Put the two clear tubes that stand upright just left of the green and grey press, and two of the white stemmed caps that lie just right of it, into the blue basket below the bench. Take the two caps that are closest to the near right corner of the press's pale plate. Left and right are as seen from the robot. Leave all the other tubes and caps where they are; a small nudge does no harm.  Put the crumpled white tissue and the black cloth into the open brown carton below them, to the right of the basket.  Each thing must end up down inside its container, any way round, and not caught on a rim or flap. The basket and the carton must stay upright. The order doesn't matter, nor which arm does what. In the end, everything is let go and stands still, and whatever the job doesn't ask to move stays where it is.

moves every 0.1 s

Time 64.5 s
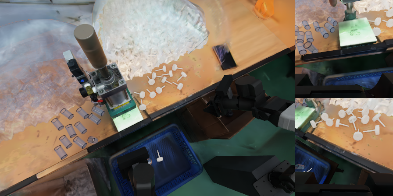C568 R565664306435570530556517581035 L482664253462563568591514538049

R468489494497494504500 L483473509505500499500
R466490497497494504500 L482473509505501498500
R459490498497492504500 L476472510506500498500
R468491497497494504500 L479475509506500499500
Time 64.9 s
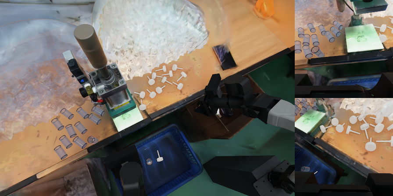C568 R553663305431568523548520585035 L475660254462562568591511541049

R466491497497494504500 L481479510505500499500
R465493499497494504500 L481481511505501499500
R457494503498492505500 L475481512505500498500
R468494501498494504500 L478484510504500499500
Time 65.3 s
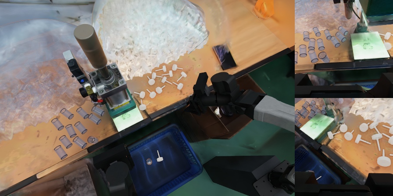C568 R542663306427566517540522589035 L468656256461560570590508544049

R466494499498493504500 L479489510503500499500
R463493501498493505500 L480492511
R455493504498491505500 L475492513503500499500
R467494501498493504500 L478491510
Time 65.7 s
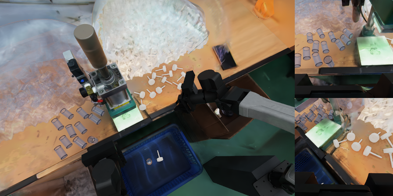C568 R530663307423563511532524592035 L461656258461561569589506546049

R468495498498493503500 L478491511504500499500
R467496498498492503500 L478491514504501499500
R461496501498491503500 L474491516504500499500
R469497500498492503500 L477491513504500500500
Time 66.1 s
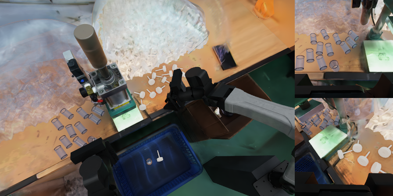C568 R518663309419559505524525594035 L454656260460561568588503548049

R475499496497493501500 L481491511504501500500
R481499496497494500500 L484490511504501501500
R481498498498494501500 L483490512505501501500
R484499497498495500500 L484490511505501501500
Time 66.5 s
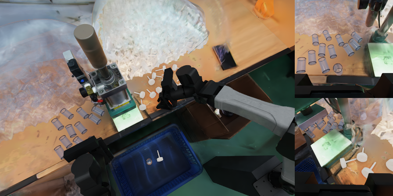C568 R511663309418557500518526595035 L450657261461562568587502549049

R487499495498496500500 L486490510505501501500
R489499495498496499500 L487488511505501502500
R491499496498497499500 L488487511505501502500
R492499497498497500500 L488487511505501502500
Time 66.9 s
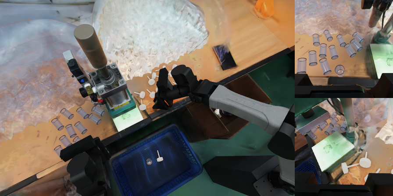C568 R507664309417556497514527595035 L448658262461562568587501549049

R493499497498497500500 L488487511505500502500
R493500497498497499500 L487488510505500502500
R494499497498498499500 L490489509504501502500
R497498496 L491489508504501502500
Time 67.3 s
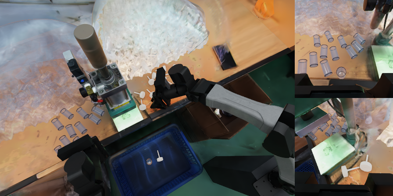C568 R504664310417555495512527596035 L447658262461562568587500549049

R500498495 L492488508504501503500
R501498496 L493488508504501503500
R501498496 L493488507504501503500
R500498497 L494489507504500502500
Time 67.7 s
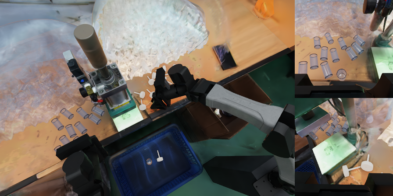C568 R504664309417556494512528595035 L446656263461560569587500549049

R500499498 L496492505503500502500
L498496503
hold
hold
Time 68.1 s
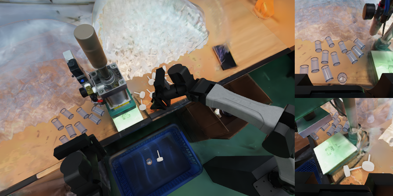C568 R504663308417556493512528595035 L445654265460558571587501549049

hold
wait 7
R489503503 L494509508
R480506505 L489516514
R477507505 L487518517
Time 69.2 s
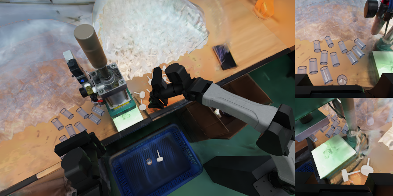C568 R500664310417555494510527596035 L443658267460559570587501549049

R484511501 L488516514
R492512499498501498500 L489510511
R496511501498502498500 L490504512503500501500
R497508503 L491501510503500501500
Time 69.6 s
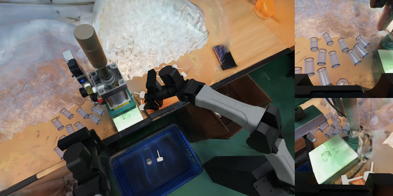C568 R496668310417555492509528595035 L441664270461561569587501549049

R498507503 L494502507503500501500
R500506503 L495503504
R501507502 L496505502
R501508502 L497508500
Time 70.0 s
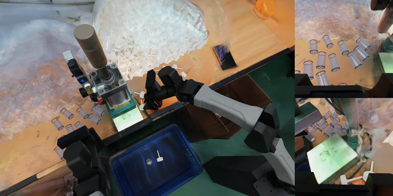C568 R496669310417555492510529595035 L440665272460558571587500549049

R501511502 L499511498
R501512502 L500512497
R501511502 L501512495
R501510502 L501511494
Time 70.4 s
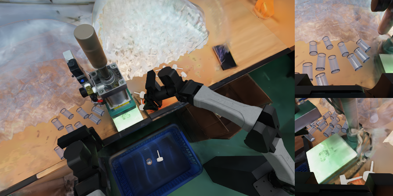C568 R496670310417555492510529595035 L439665273460557572587500549049

R501509502 L501511494
R501508502 L501510494
R501508502 L501510494
R501507502 L501509494
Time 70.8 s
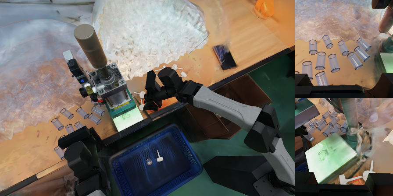C568 R496671310417555492510529595035 L439666272460558571587500549049

R501505502 L501506496
R501502501 L501503498
hold
hold
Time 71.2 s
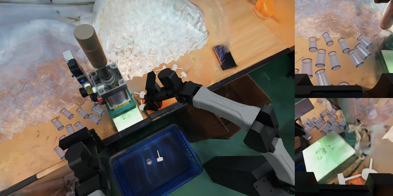C568 R496673310418556493512529595035 L439668271460559571587500549049

R500497501
R499497501
R499497500
R499497500
R499497500
R499497500
R500497501
R499497500501499500465 L500499500500500500460
R499497500501499500466 L500499500500500500460
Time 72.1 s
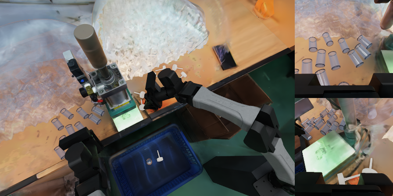C568 R496673310418556493512529595016 L439668271460558571587500549031

R499497500501500500479 L500499500500500500466
R500497500501500500491 L500499500500500500475
R500498500500500500491 L500499500500500500475
R500498500500500500491 L500499500500500500475
R500498500
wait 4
